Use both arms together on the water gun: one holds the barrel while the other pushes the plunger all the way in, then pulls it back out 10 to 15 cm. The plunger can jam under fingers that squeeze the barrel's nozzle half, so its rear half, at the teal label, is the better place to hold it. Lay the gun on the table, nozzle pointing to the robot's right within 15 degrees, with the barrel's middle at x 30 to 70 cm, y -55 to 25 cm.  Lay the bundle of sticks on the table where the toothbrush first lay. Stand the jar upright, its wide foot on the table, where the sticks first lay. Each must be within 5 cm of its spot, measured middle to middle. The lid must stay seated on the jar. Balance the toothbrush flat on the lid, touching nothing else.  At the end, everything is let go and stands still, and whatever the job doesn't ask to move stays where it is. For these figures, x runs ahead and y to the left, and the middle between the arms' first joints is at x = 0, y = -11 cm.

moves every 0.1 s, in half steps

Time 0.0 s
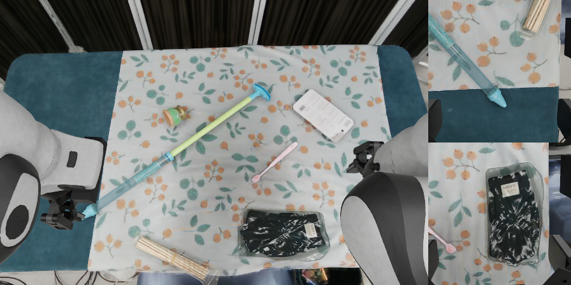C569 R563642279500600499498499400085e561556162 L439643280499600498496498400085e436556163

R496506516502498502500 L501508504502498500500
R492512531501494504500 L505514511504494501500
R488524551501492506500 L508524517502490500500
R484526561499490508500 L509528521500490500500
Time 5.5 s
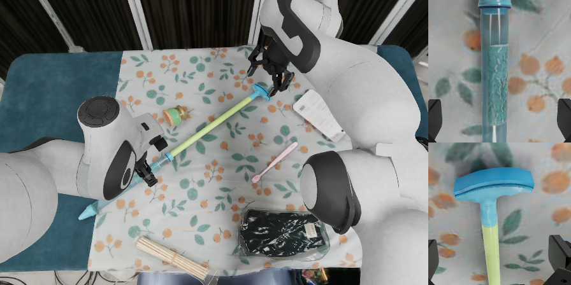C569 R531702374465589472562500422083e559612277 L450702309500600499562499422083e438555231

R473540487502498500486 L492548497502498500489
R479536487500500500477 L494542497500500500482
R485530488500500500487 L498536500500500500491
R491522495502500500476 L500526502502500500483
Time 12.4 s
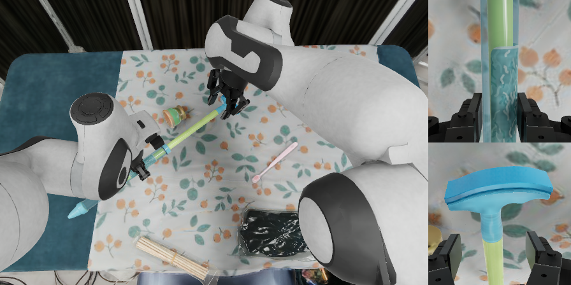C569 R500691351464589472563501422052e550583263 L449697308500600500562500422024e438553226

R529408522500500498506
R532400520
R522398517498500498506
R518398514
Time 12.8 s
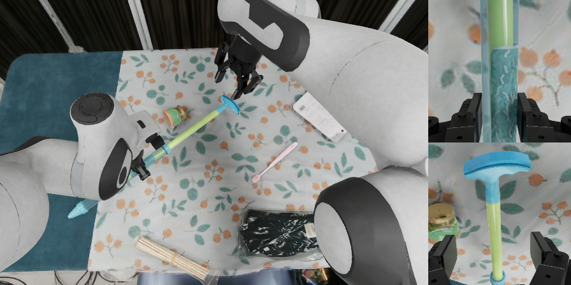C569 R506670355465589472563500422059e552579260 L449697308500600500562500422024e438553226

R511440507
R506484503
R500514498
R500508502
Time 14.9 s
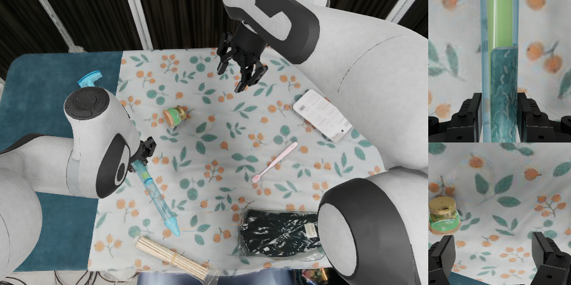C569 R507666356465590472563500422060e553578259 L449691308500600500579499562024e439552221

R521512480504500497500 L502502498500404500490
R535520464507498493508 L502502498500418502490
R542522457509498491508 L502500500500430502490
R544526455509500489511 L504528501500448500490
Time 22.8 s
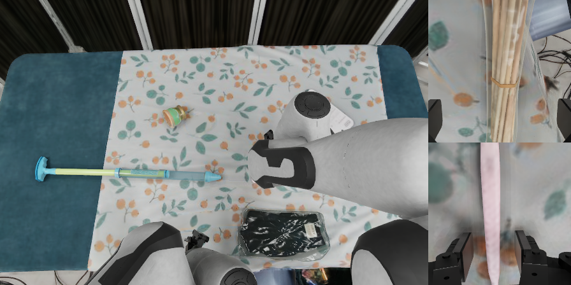C569 R545716320499600500566500425034e555566247 L478698251465593514462499408084e446549190

R502504502 L503502488502506502500
R502504502 L501500494
R502504502
R502504502
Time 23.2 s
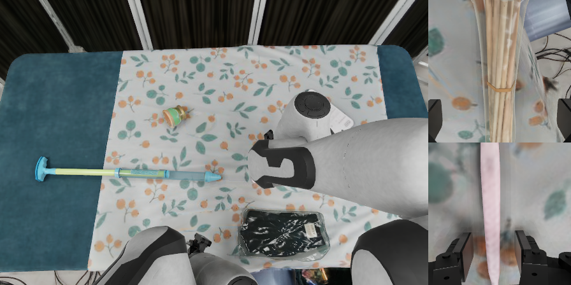C569 R545716320499600500566500425034e555566247 L479698250465592515460499409084e447549191

R502504502
R502504502
R502504502
R502504502
R502504502
R502504502
R502500502 L494514501
R502494502 L490528503
R502496502500500500466 L488546502500498500492
R500498500500500500466 L489550505500498500492
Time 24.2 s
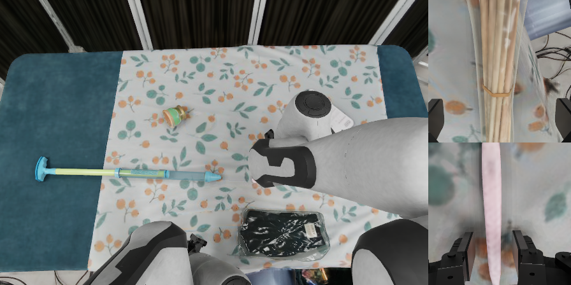C569 R545715321499600500566501425026e555566247 L476704250464592515460500408079e449550198

R498500498500500500470 L491544507500500500486
R501502496500500500479 L491536507500500498492
R503502494498500498488 L493528505500500498486
R503500494498500498489 L496522503500500498493
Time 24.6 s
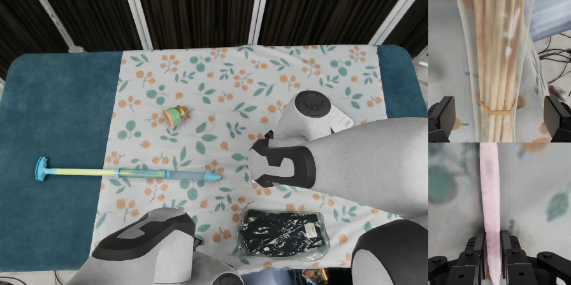C569 R545715321499600500566501425011e555565246 L473711251464592515460500408063e450551213

R503480494498500500489 L499516504500500500494
R504462497 L499510504
R516438500 L500506502498500500460
R524430499 L500504502498500500460
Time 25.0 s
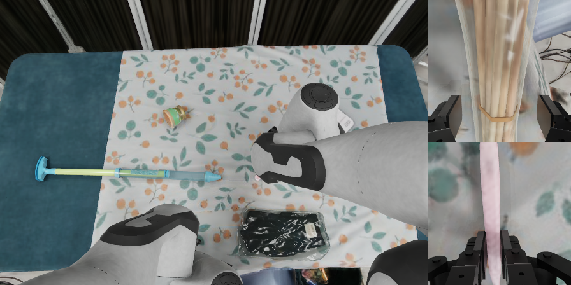C569 R547707321499600500566500425011e556562242 L473713251464592516460500408051e450552217

R521454495 L502504502498500500460
R527462495 L504504501500500500460
R536460499 L502504500500500500463
R532466500 L500502500500500500473
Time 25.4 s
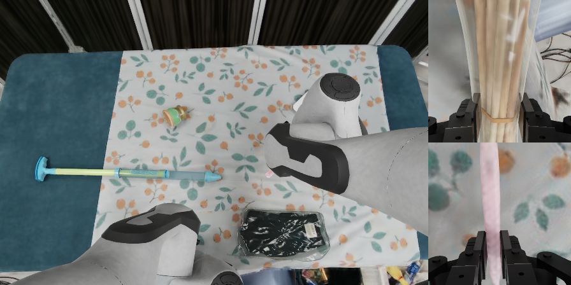C569 R554699321499600499566500425011e559558236 L473713252464592516460500408026e450552217

R510482497 L500502498498500500473
R490504497 L500474498498500500473
R494502499 L500448498
R504496502 L500450502
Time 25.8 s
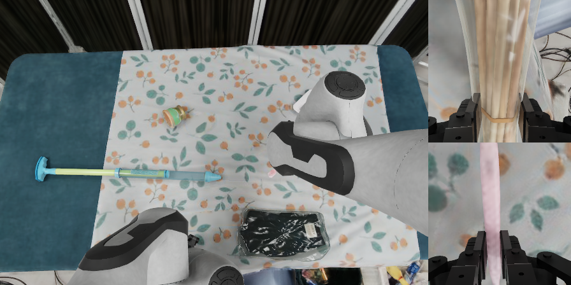C569 R554698321499600499566500425011e559558235 L473707252464592515460500408026e450550206

R502496500 L501462496
L501474492
L502464502
L500466500
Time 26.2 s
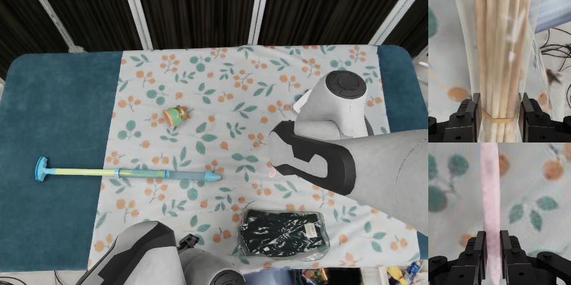C569 R554698321499600499566500425011e559557234 L473700252464592515460500408026e448549191

L499480496
L498482500
L500482500
L500484498
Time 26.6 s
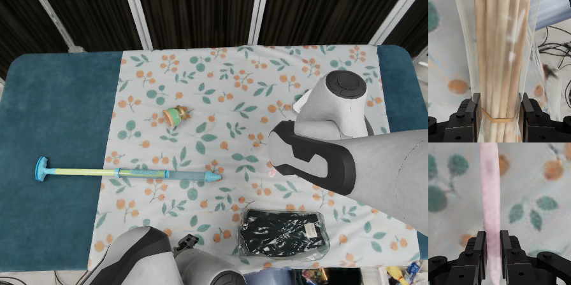C569 R554698321499600499566500425011e559557234 L473697251464592515460499408026e445550185

L500484500
L500484500
L500488500
L500496498
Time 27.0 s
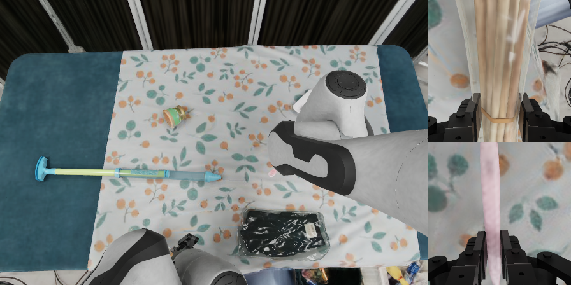C569 R554698320499600499566500425011e559557234 L473694252464592515460499408026e443550182

hold
hold
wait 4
R517498496 L513498512500494498490
R533496492 L525496523500490498490
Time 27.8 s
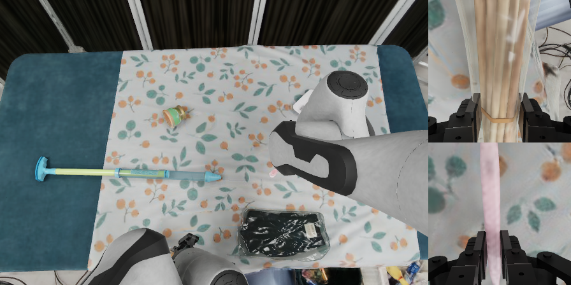C569 R556698320499600499566500425011e560557234 L475694253465592514462500407026e444550184

R554496487 L541494539500484500490
R563496484 L547492546499482504490
R565496484 L550492551500482502490
R565496484 L548494550500480502490
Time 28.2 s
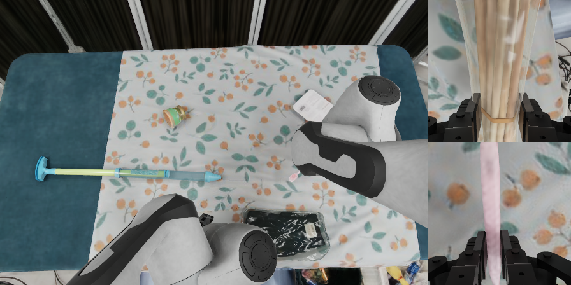C569 R569697317499600499566500425011e563556231 L484693262463593509475500403026e449550199

R563494484 L546498548500480502490
R565496482 L550498549500482502490
R565496484 L550498549502482502490
R565496484 L546498548502480502490
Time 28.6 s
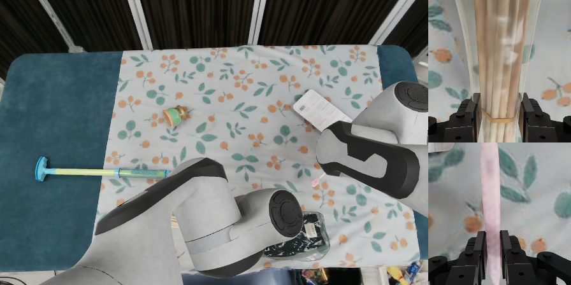C569 R583696313499600499566500425011e566555229 L495693272462592504490500401026e452552215

R563496484 L548498548500480502490
R563494484 L548498550500482502490
R563494484 L548498550502482502490
R565496484 L551500547502482502490
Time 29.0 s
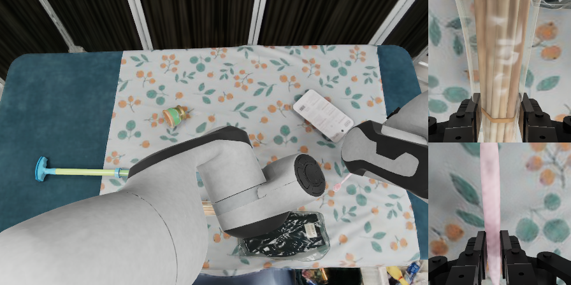C569 R597695309499600499566500425011e569555228 L505693281462592498504500400026e454557230

R565496484 L551498547500480502490
R565494484 L550498551500480502490
R564496486 L550498551500482500490
R564496486 L550498549500482502490
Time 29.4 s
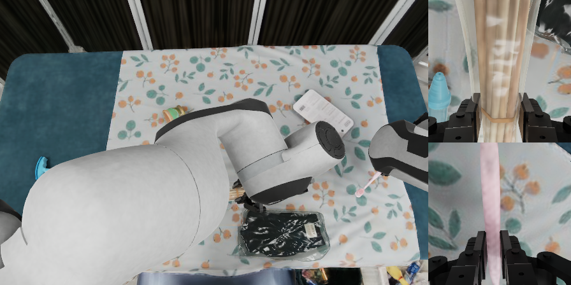C569 R610693306499600500566500425011e572555227 L515693291463592492518499402026e458565241

R566498486 L549496546500480502490
R566498486 L550496549500480502490
R537500493 L550498549500480500490
R510500499 L550498549500480502490
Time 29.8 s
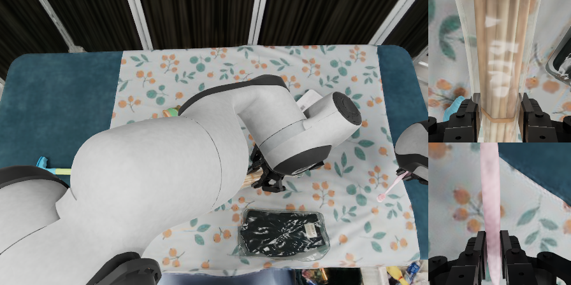C569 R621693303499600499566500425011e575555227 L525693301464592487533499406026e464573249

R491502505 L550498549500482502490
L553496547500482502490
L551500547500480500490
L548504548500480500490
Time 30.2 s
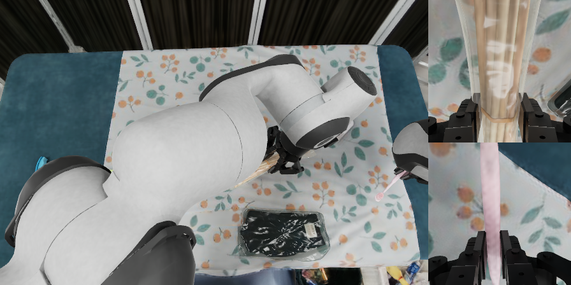C569 R620693303499600499566500425011e575555227 L536694311466592482546500411026e471585256

L545520546500480502490
L545530542500480502490
L536544531500482502490
L523548523500484500490
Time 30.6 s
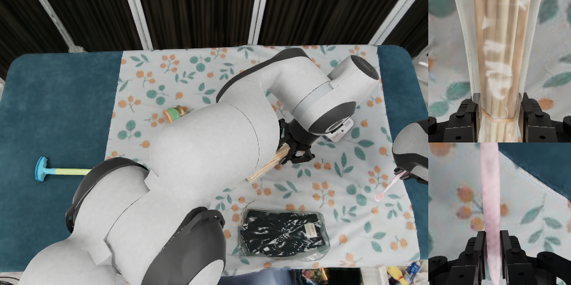C569 R620693303499600499566500425011e575555227 L543702318468592478558500418026e478599260

L510544513500492500490
L507538509
L504528502
L502524502
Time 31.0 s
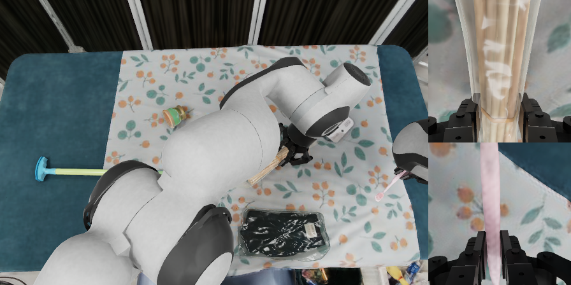C569 R620693304499600499566500425011e575555227 L545710319469592477559499419026e480605262

L499516504
L499512504
L501508504
L501504504
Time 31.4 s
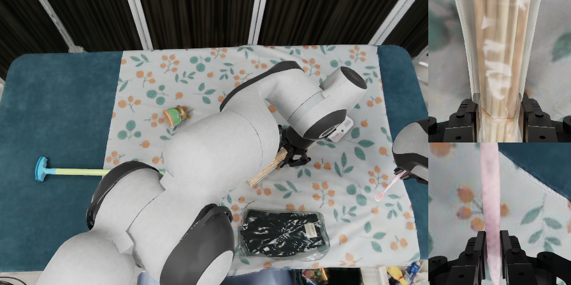C569 R620693304499600499566500425011e575555227 L544713319469592477559499419026e481607262

L501502504500500500533
L500502502500500500533
L500502502500500500533
L500498502500498500525
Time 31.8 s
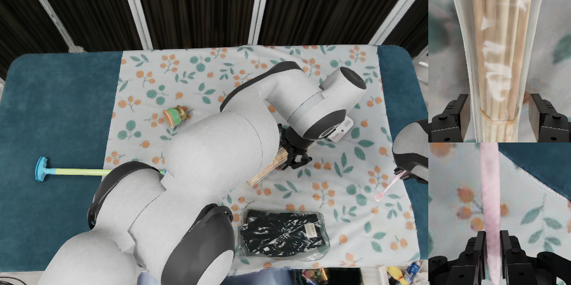C569 R620693304499600499566500425011e575555227 L544714319469592476559499419049e481607262

L509472509502498500521
L516452514500500500512
L513458510
L509470505500500500509
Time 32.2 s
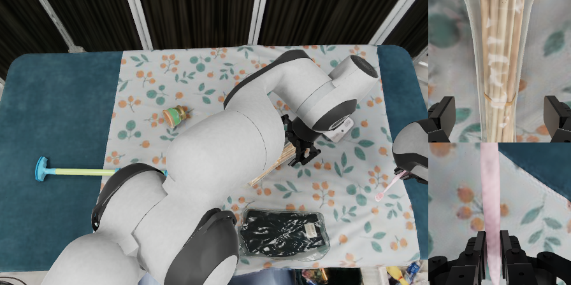C569 R620693304499600499566500425011e575555227 L547706321469592477559500419067e482607261

L507480505500498500509
L509470509500498500506
L509470507
L507482505
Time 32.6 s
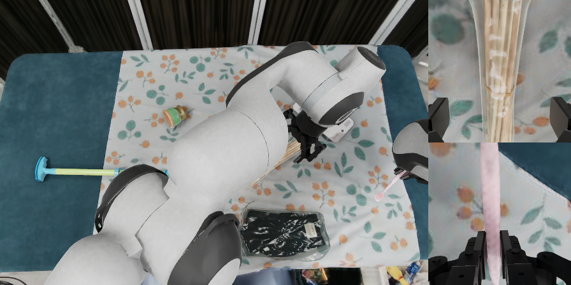C569 R620693304499600499566500425011e575555227 L549701322469592477560500420074e483608261

L505490505
L503486504
L503484504
L504486502
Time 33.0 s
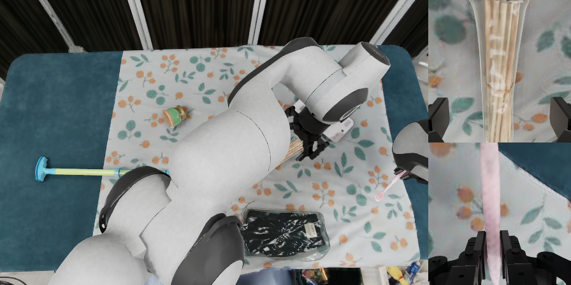C569 R620693304499600499566500425011e575555227 L549698323469592477560500420074e484609260

L504488502
L502494502
hold
hold
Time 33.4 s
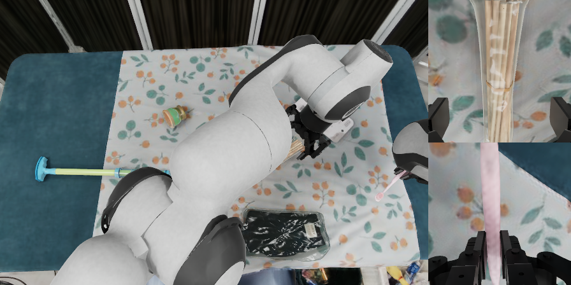C569 R620693304499600499566500425011e575555227 L550697323469592477560500420074e484609260

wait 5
L485496508
L470492514498502502500
L449486522498502504500
L438486524498500504500
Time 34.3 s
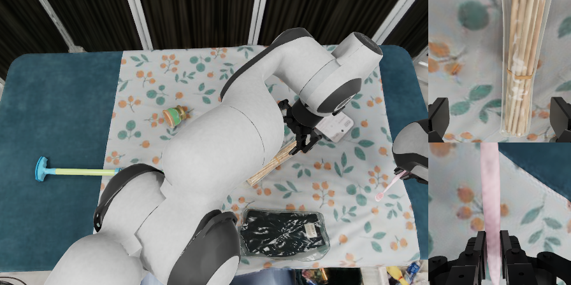C569 R620693304499600499566500425011e575555227 L543696327467591475559500419074e482608261

L436486524498502504505
L436486526498502504505
L440486527498502504505
L438486524498502504500
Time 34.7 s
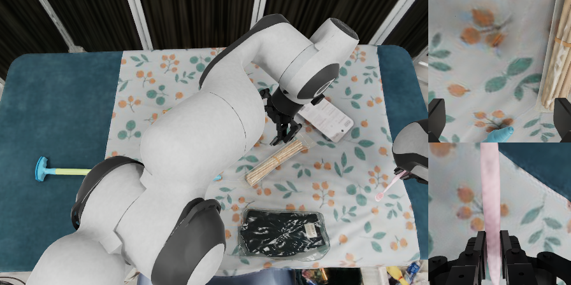C569 R620693304499600499566500425011e575555227 L530693333465590474558499419080e477604263

L436488524498502504500
L436490524497502506500
L438492526
L438494526498502504500
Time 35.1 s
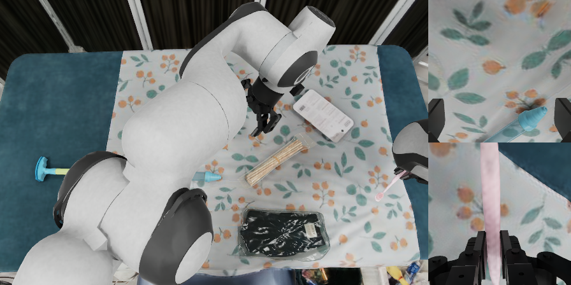C569 R620693304499600499566500425011e575555227 L516691339462588472558500418081e472602265

L436494526498502504500
L436496526497502506500
L438500524
L438500526498500504500
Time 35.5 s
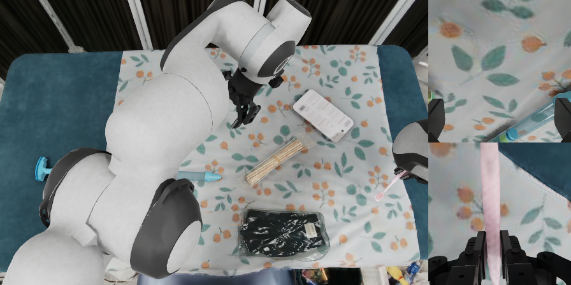C569 R620693304499600499566500425011e575555227 L503690344459586471557500418081e468601267

L436502528498500504500
L436504528498502504500
L440508527498502504500
L440508527497502506500
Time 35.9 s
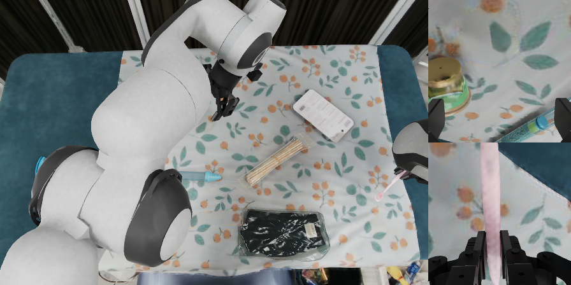C569 R620693304499600499566500425011e575555227 L490691350456585469556500417081e465602269

L442508527
L455506523498502504500
L464504516
L481502510
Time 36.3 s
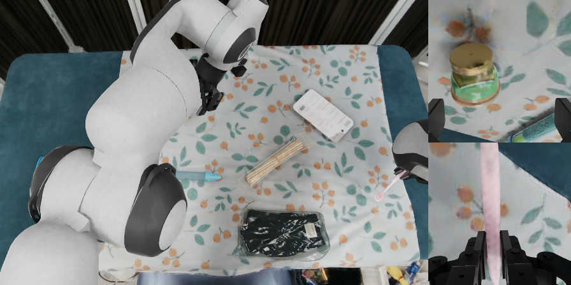C569 R620693304499600499566500425011e575555227 L481692354454583468556499417081e463605271

L483504508
L481504510500502502500
L479504509
L483504508
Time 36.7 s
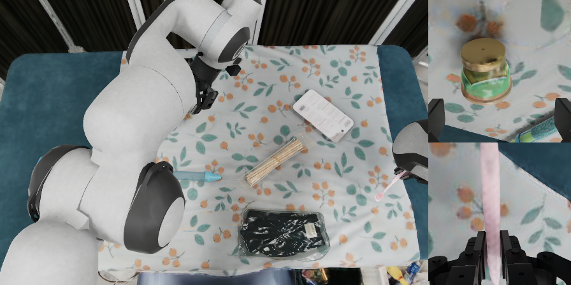C569 R620693304499600499566500425011e575555227 L477693356453583468555499417081e462606271

L487500506
L485500508
L485504506500500502500
L485504506
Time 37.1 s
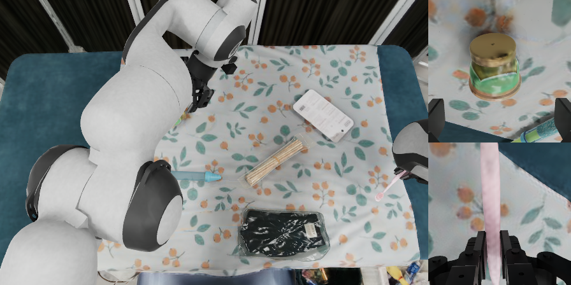C569 R620693304499600499566500425011e575555227 L474693357453582468555500417081e461607272

L494502503
L498498502
L498500500
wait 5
L492514497
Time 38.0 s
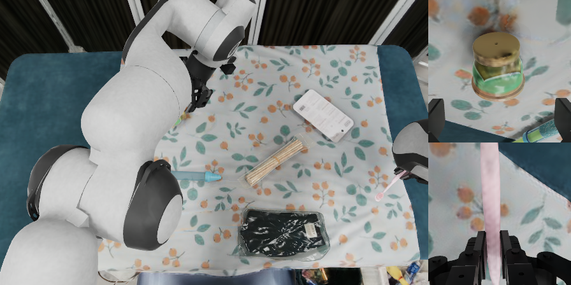C569 R620693304499600499566500425011e575555227 L474694357452582468555500417081e461607272

L487530494500496500500
L479550489500494500500
L477558489498494500500
L481552490
